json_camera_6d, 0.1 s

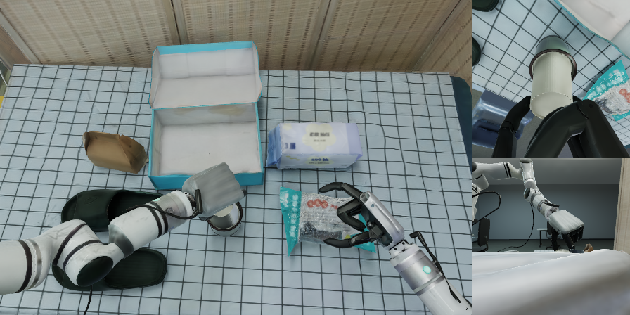R 174 113 652, -98 -7 -21, -1 -92 39, 89, tips -25 76 134, -36 150 141, -31 78 85, -43 79 67, -60 77 59. L -31 102 721, 16 56 81, 81 -54 21, 50, tips 12 88 126, 30 129 147, 30 81 88, 41 81 70, 55 84 57. Camera 870, -1 -38 -92
{"right": {"position": [0.174, 0.113, 0.652], "rotation": [0.219, -0.383, -0.897, -0.014, -0.921, 0.390], "gripper": 0.089, "thumb": [-0.025, 0.076, 0.134], "index": [-0.036, 0.150, 0.141], "middle": [-0.031, 0.078, 0.085], "ring": [-0.043, 0.079, 0.067], "little": [-0.060, 0.077, 0.059]}, "left": {"position": [-0.031, 0.102, 0.721], "rotation": [-0.559, -0.627, 0.542, 0.814, -0.540, 0.214], "gripper": 0.050, "thumb": [0.012, 0.088, 0.126], "index": [0.030, 0.129, 0.147], "middle": [0.030, 0.081, 0.088], "ring": [0.041, 0.081, 0.070], "little": [0.055, 0.084, 0.057]}}

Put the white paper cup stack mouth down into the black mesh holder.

{"right": {"position": [0.174, 0.113, 0.652], "rotation": [0.220, -0.383, -0.897, -0.012, -0.921, 0.390], "gripper": 0.096, "thumb": [-0.025, 0.077, 0.134], "index": [-0.036, 0.150, 0.141], "middle": [-0.031, 0.078, 0.085], "ring": [-0.043, 0.079, 0.067], "little": [-0.060, 0.077, 0.059]}, "left": {"position": [-0.031, 0.111, 0.741], "rotation": [-0.561, -0.627, 0.541, 0.814, -0.538, 0.220], "gripper": 0.044, "thumb": [0.012, 0.088, 0.126], "index": [0.030, 0.129, 0.147], "middle": [0.030, 0.081, 0.088], "ring": [0.041, 0.081, 0.070], "little": [0.055, 0.084, 0.057]}}
